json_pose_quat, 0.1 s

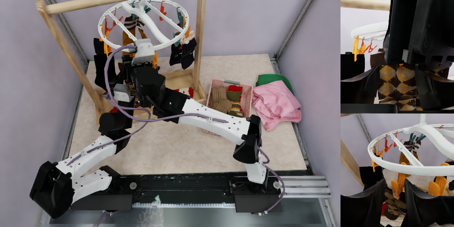R 332 164 443, 94 32 7, 33 -93 -18, 40. L 322 171 394, 82 -16 55, -17 -98 -4, 69. Camera -158 16 955, 48 4 -88, 0 -100 -4
{"right": {"position": [0.332, 0.164, 0.443], "rotation": [0.184, -0.679, -0.050, -0.709], "gripper": 0.040}, "left": {"position": [0.322, 0.171, 0.394], "rotation": [0.067, 0.474, -0.056, 0.876], "gripper": 0.069}}

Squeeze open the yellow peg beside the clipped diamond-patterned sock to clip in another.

{"right": {"position": [0.334, 0.159, 0.449], "rotation": [0.187, -0.676, -0.036, -0.712]}, "left": {"position": [0.321, 0.170, 0.389], "rotation": [0.069, 0.472, -0.061, 0.877], "gripper": 0.059}}
